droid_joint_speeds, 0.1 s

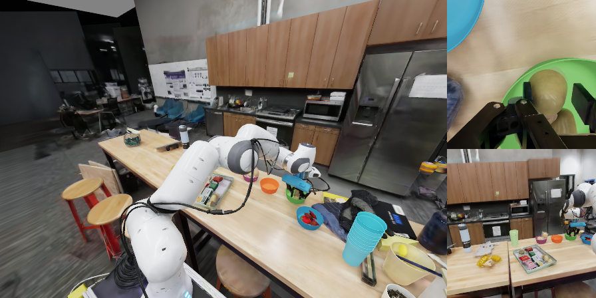R joints -17 47 -11 -80 11 126 -14, 659 -311 25, -2 1 -100, 29 96 0, 44. Camera -127 -335 701, 75 49 -44, 52 -85 -5

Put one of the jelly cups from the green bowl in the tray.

[-0.01, 0.01, 0.01, 0.00, -0.01, 0.01, 0.01, 0.49]
